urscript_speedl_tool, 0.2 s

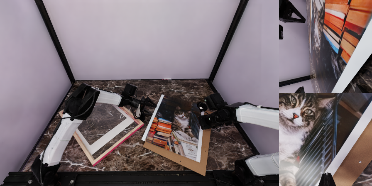R 339 623 438, -7 91 40, 98 0 18, 0. L 73 631 556, 92 36 -15, -37 93 -5, 67. Camera 671, -1 66 75, 100 1 0

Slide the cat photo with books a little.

speedl(in_tool([-0.030, 0.002, 0.045, -0.01, -0.08, -0.01]), a=5) # right
rq_move(255) # right
speedl(in_tool([0.001, 0.013, 0.006, 0.00, 0.00, -0.02]), a=5) # left
rq_move(63) # left
